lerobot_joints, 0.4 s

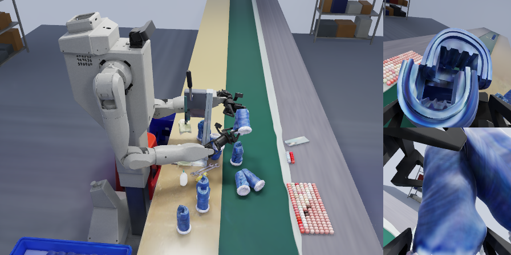R joints -4 -2 26 80 21 30 -2, 614 83 270, 75 55 36, 41 -82 41, 73. L joints 9 7 6 -93 9 33 67, 620 125 336, 44 -89 -10, -83 -45 34, 89. Camera 513 -1538 1381, -8 82 -56, 99 10 0
{"right_j1.pos": -3.9, "right_j2.pos": -2.3, "right_j3.pos": 25.7, "right_j4.pos": 80.2, "right_j5.pos": 21.0, "right_j6.pos": 30.3, "right_j7.pos": -1.9, "right_grip.pos": 82, "left_j1.pos": 8.7, "left_j2.pos": 7.3, "left_j3.pos": 5.7, "left_j4.pos": -93.5, "left_j5.pos": 8.6, "left_j6.pos": 33.3, "left_j7.pos": 67.0, "left_grip.pos": 99}

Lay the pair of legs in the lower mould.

{"right_j1.pos": -4.0, "right_j2.pos": -2.9, "right_j3.pos": 25.1, "right_j4.pos": 80.9, "right_j5.pos": 19.9, "right_j6.pos": 30.5, "right_j7.pos": -1.1, "right_grip.pos": 37, "left_j1.pos": 8.0, "left_j2.pos": 8.1, "left_j3.pos": 6.6, "left_j4.pos": -94.2, "left_j5.pos": 8.9, "left_j6.pos": 33.6, "left_j7.pos": 67.7, "left_grip.pos": 100}
